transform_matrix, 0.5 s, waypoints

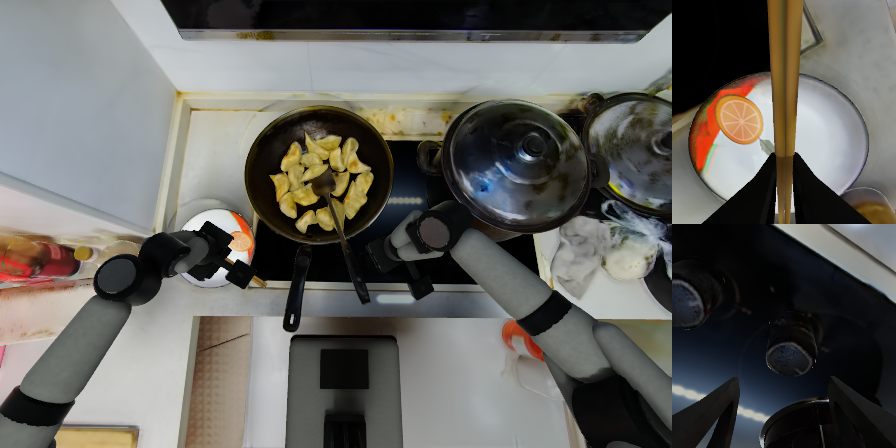R 465 -81 98, 9 4 -99, -49 87 -1, 57. L 442 292 118, 0 1 -100, -86 51 1, 10. Camera 351 39 763, 25 0 -97, 1 -100 0
right matrix: -0.867 -0.490 0.093 0.465 -0.488 0.872 0.041 -0.081 -0.101 -0.010 -0.995 0.098; gripper: 0.057
left matrix: -0.514 -0.858 -0.004 0.442 -0.858 0.514 0.006 0.292 -0.003 0.007 -1.000 0.118; gripper: 0.010

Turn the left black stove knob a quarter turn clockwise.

right matrix: -0.864 -0.496 0.084 0.471 -0.493 0.868 0.053 -0.072 -0.099 0.005 -0.995 0.048; gripper: 0.058
left matrix: -0.801 -0.596 0.055 0.357 -0.595 0.803 0.022 0.363 -0.058 -0.015 -0.998 0.115; gripper: 0.005
